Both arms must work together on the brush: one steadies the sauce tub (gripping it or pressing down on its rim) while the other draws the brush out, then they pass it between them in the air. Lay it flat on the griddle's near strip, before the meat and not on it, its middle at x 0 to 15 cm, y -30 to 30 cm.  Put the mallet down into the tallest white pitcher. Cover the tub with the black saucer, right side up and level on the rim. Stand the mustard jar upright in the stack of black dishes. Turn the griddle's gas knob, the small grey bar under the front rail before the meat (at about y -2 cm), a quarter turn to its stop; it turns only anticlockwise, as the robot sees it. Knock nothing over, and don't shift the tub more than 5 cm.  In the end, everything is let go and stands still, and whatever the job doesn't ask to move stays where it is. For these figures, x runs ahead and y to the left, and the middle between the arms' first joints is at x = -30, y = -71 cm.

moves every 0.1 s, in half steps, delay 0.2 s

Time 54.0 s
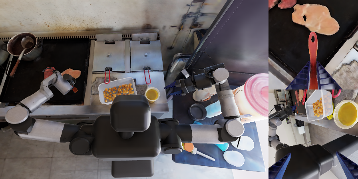C570 R547705321413550497550586492102e611677264 L372752351471588538569492571016e369660272

L413554475499462516490e506520538
L425554474501466514490e504524534
L437550475501472512490e504526530
L449544475501476510490e503526524
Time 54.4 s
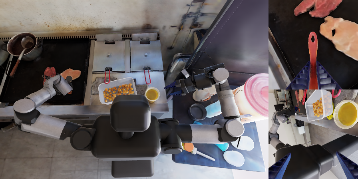C570 R547705321413550497550586492102e611677264 L353762347451583526546499589016e371663279

L461538478502480508490e501526518
L473528483502486506490e501520514
L483518489500492504490e500512508
L492506496e500506504
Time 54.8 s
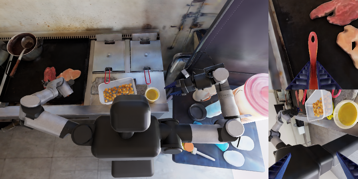C570 R547705321413550497550586492102e611677264 L344771343442579519531499595016e371667284

hold
hold
hold
hold
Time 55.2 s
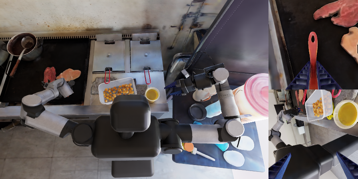C570 R547705321413550497550586492102e611677264 L342772342441579518529500596016e372669285

L498506498
L498512498
L500516500
L500516498
L500514498
L498512498
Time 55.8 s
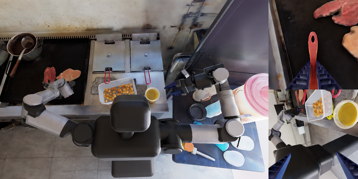C570 R547705321413550497550586492102e611677264 L342774342441579518528500596016e372670286

L498508500
L498508500
L500510500
L500512498
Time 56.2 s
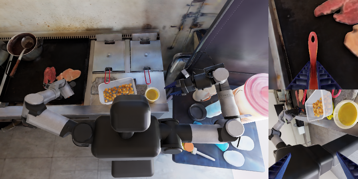C570 R547705321413550497550586492102e611677264 L342776342441579518528500596016e372671287

L500506498
hold
hold
hold
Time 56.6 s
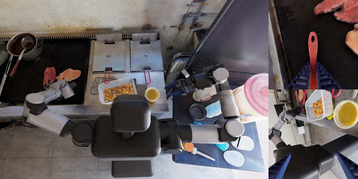C570 R547705321413550497550586492102e611677264 L342778342441579518528500596016e372671288

L500500500500500500530
L500500500500500500530
L500500500500500500524
L500500500500500500505
L500482500
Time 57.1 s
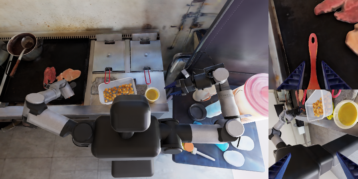C570 R547705321413550497550586492102e611677264 L342778342441579517528500596042e372671288

L500464500
L500456502
L502458504
L502476502
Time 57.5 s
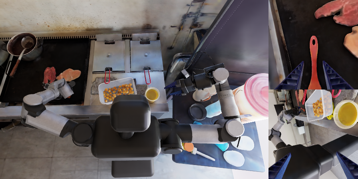C570 R547705321413550497550586492102e611677264 L342773342441579517529501596045e372669286

L504492502
hold
hold
hold
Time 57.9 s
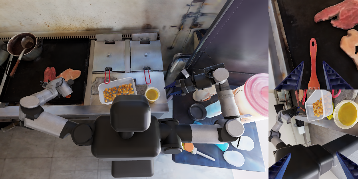C570 R547705321413550497550586492102e611677264 L342769342441579518529500596045e371668283

L496498498e498498494
L482496495506498498500e493496482
L462494490512496495500e486494461
L445490481518494493500e481492443
L432486470522490493500e480490429
L422484456525488491500e483492415
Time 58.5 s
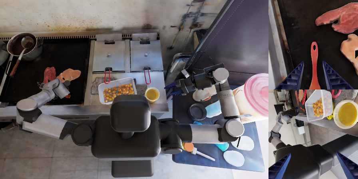C570 R547705321413550497550586492102e611677264 L337768341443579522527493596045e369667277

L419480448529490490500e485492403
L415478433530488492500e492496391
L422482420533488490500e498506382
L439484413535490488500e509512376
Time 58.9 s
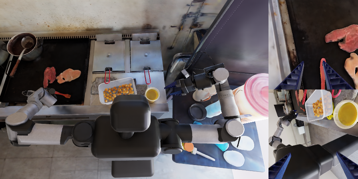C570 R547705321413550497550586492102e611677264 L321764332446577533519473594045e366665259

L447484401535490490500e521514377
L464488396535490490500e531520379
L480494395535490490500e540526386
L496496398535492490500e548530394
